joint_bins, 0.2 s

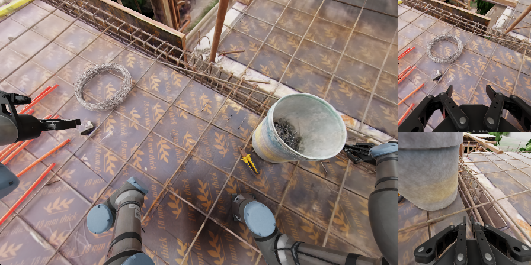R joints -153 -114 -97 -65 133 -104, 313 -850 164, 58 36 -73, 60 -79 8, 15. L joints -46 -53 -111 -85 70 42, 376 397 426, 48 -1 -88, -3 -100 0, 87. Camera 178 -109 886, 30 2 -95, -1 -100 -3

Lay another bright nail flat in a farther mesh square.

114 118 110 155 132 125 43 128 128 128 128 128 128 255
